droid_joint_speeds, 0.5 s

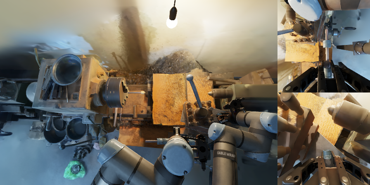R joints -113 -107 -96 -62 102 -46, 529 -556 163, 16 16 -97, 39 -91 -9, 29. L joints -125 -108 -62 -97 83 59, 420 -252 384, -2 -13 -99, -100 9 0, 25. Camera 506 -167 1050, 24 11 -97, -7 -99 -13

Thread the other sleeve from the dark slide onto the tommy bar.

[-0.01, 0.03, 0.08, -0.11, 0.00, -0.01, 1.00, 0.00, 0.00, 0.00, 0.00, 0.00, 0.00, 1.00]
